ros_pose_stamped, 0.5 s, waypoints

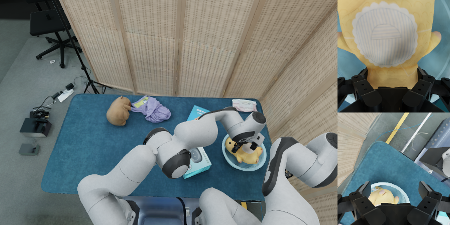R 189 -517 314, -2 -3 -100, -60 80 -1, 85. L 406 -394 88, -1 1 -100, -83 56 1, 77. Camera -93 -3 1186, 54 2 -84, 8 -100 2
right_pose: {position: {x: 0.1888, y: -0.5168, z: 0.3140}, orientation: {x: 0.319, y: -0.948, z: 0.009, w: 0.014}}
right_gripper: {position: 0.0849}
left_pose: {position: {x: 0.4058, y: -0.3943, z: 0.0884}, orientation: {x: 0.471, y: -0.882, z: -0.006, w: 0.001}}
left_gripper: {position: 0.0766}

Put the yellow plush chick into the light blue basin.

right_pose: {position: {x: 0.1889, y: -0.5168, z: 0.3141}, orientation: {x: 0.318, y: -0.948, z: 0.009, w: 0.014}}
left_pose: {position: {x: 0.4054, y: -0.3916, z: 0.0874}, orientation: {x: 0.471, y: -0.882, z: -0.003, w: -0.002}}
left_gripper: {position: 0.0368}
